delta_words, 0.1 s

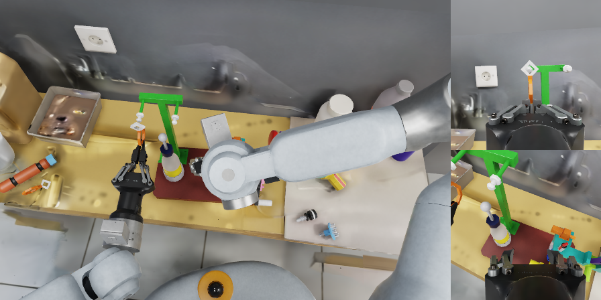R -36 758 368, -17 87 47, 95 1 32, 60. L -195 729 396, 7 0 100, 100 4 -7, 5. Camera 991, 0 89 46, 100 0 0

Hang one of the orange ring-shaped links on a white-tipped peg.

R right 0 tipaway 0 open 1 L down 4 away 3 tipright 3 close 5
